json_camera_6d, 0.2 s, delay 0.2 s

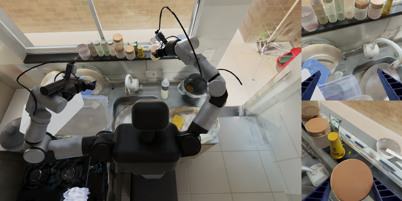R 32 -330 1024, -57 -25 79, 68 -67 28, 64. L -356 -117 867, 19 -44 88, 97 20 -11, 103. Camera 1296, -2 -48 -88
{"right": {"position": [0.032, -0.330, 1.024], "rotation": [-0.461, -0.697, -0.549, 0.683, -0.674, 0.282], "gripper": 0.064}, "left": {"position": [-0.356, -0.117, 0.867], "rotation": [0.131, -0.876, -0.465, 0.973, 0.204, -0.110], "gripper": 0.103}}

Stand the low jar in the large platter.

{"right": {"position": [0.085, -0.223, 0.971], "rotation": [-0.599, -0.559, -0.573, 0.450, -0.827, 0.336], "gripper": 0.051}, "left": {"position": [-0.356, -0.117, 0.867], "rotation": [0.131, -0.876, -0.465, 0.973, 0.204, -0.110], "gripper": 0.103}}
